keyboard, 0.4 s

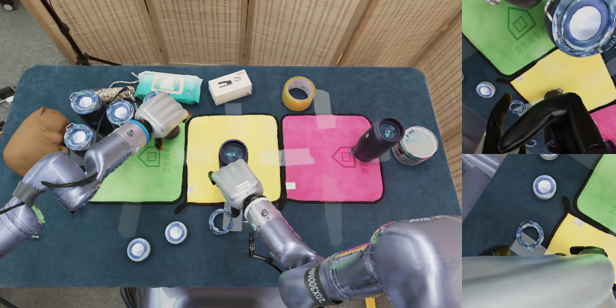R -15 699 153, -31 93 -19, -51 0 86, 77, tips -10 84 131, -20 147 143, -27 81 91, -40 84 74, -56 80 64. L -146 675 310, 17 98 -13, 57 2 82, 79, tips 21 79 134, 33 144 144, 34 79 85, 49 83 74, 61 81 59. Camera 865, 0 94 35, 100 0 0

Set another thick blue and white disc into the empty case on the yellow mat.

R> a2 f44 s15 k1 e1 j2 z8 thumb 0 -1 1 L> d1 f23 s38 k1 e5 l1 z7
